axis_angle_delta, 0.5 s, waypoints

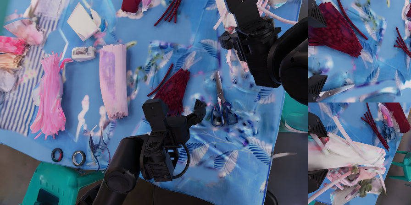R 612 -168 150, 60 23 -77, 35 -94 0, 61. L 436 8 55, 64 7 -77, 11 -99 0, 94. Camera 302 -197 720, 19 41 -89, 7 -91 -40

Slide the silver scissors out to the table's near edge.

right position: 0.0 0.0 0.0; rotation: 0.79 -0.50 -0.35 0.1; gripper: 2.0
left position: -0.4 -6.9 -0.9; rotation: -0.32 -0.01 -0.95 1.8; gripper: 9.2
